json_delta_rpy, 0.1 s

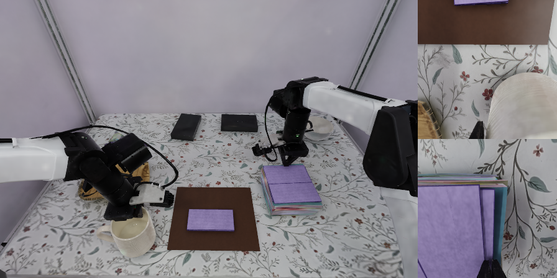R 401 -239 83, -5 -2 -100, 100 6 -5, 0. L 219 179 76, 12 -16 -98, -99 -3 -12, 11. Camera -81 -20 578, 77 4 -64, 4 -100 -1

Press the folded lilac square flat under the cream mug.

{"right": {"position": {"x": -0.3, "y": 0.1, "z": -1.4}, "rotation": {"roll": 0.0, "pitch": -0.1, "yaw": -0.2}}, "left": {"position": {"x": 3.9, "y": -9.7, "z": 0.9}, "rotation": {"roll": -0.2, "pitch": 0.1, "yaw": 0.0}, "grip": 0.00}}
